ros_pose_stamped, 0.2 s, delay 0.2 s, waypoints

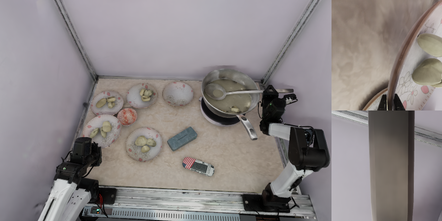R 523 -463 212, 96 -27 3, -5 -28 -96, 9. L 191 393 113, 64 2 -77, 76 9 64, 5. Camera -127 42 965, 54 4 -84, 5 -100 -1
right_pose: {position: {x: 0.5225, y: -0.4633, z: 0.2117}, orientation: {x: -0.495, y: 0.491, z: -0.627, w: 0.348}}
right_gripper: {position: 0.0089}
left_pose: {position: {x: 0.1907, y: 0.3925, z: 0.1134}, orientation: {x: 0.632, y: 0.695, z: 0.236, w: 0.247}}
left_gripper: {position: 0.0051}

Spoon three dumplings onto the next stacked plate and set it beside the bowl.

right_pose: {position: {x: 0.5171, y: -0.4605, z: 0.2045}, orientation: {x: -0.498, y: 0.487, z: -0.624, w: 0.354}}
right_gripper: {position: 0.0000}
left_pose: {position: {x: 0.1934, y: 0.4100, z: 0.0979}, orientation: {x: 0.609, y: 0.714, z: 0.266, w: 0.223}}
left_gripper: {position: 0.0000}
